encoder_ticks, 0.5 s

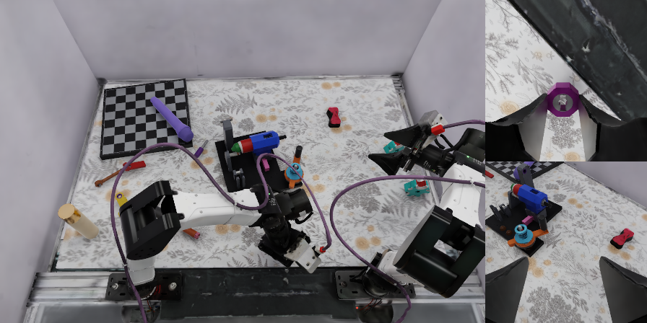R joints -36 75 52 -33 -84 -55, 300 -319 235, 63 77 -9, 77 -63 0, 80. L joints -71 106 74 -44 26 58, 75 -61 63, -34 -34 -87, -74 68 2, 36. Camera -181 24 963, 51 2 -86, 0 -100 -2
1634,2903,2645,1668,1087,1421,80,1236,3254,2887,1546,2343,2703,36

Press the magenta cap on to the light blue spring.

1634,2903,2645,1668,1087,1421,80,1236,3231,2908,1520,2343,2704,22
